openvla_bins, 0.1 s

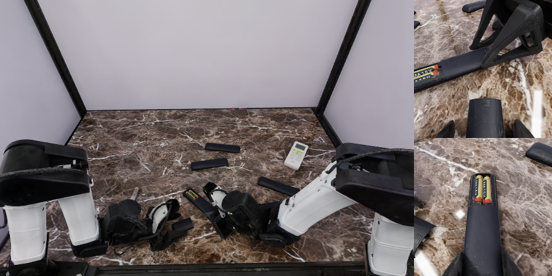R 17 226 706, -57 6 82, 70 -49 52, 37. L -80 257 680, 83 8 54, 38 63 -68, 57. Camera 663, -1 -74 -68

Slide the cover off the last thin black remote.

128 128 128 128 128 128 0 125 130 128 126 124 132 155
